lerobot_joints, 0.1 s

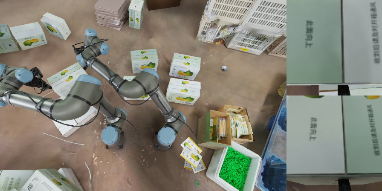R joints -39 -135 -38 -88 119 -78, 519 447 301, -29 44 -85, 76 65 7, 0. L joints -14 -102 -79 -99 75 126, 331 667 305, 22 -25 -94, -76 -65 0, 0. Camera -175 -43 1151, 46 1 -89, 1 -100 0
{"right_j1.pos": -38.6, "right_j2.pos": -135.1, "right_j3.pos": -37.8, "right_j4.pos": -87.7, "right_j5.pos": 119.0, "right_j6.pos": -78.0, "right_grip.pos": 0, "left_j1.pos": -14.3, "left_j2.pos": -102.3, "left_j3.pos": -78.5, "left_j4.pos": -98.9, "left_j5.pos": 74.8, "left_j6.pos": 126.3, "left_grip.pos": 0}

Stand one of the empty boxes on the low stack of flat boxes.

{"right_j1.pos": -37.4, "right_j2.pos": -135.4, "right_j3.pos": -38.8, "right_j4.pos": -86.2, "right_j5.pos": 119.1, "right_j6.pos": -77.5, "right_grip.pos": 0, "left_j1.pos": -12.7, "left_j2.pos": -102.7, "left_j3.pos": -79.4, "left_j4.pos": -98.5, "left_j5.pos": 74.5, "left_j6.pos": 127.4, "left_grip.pos": 0}
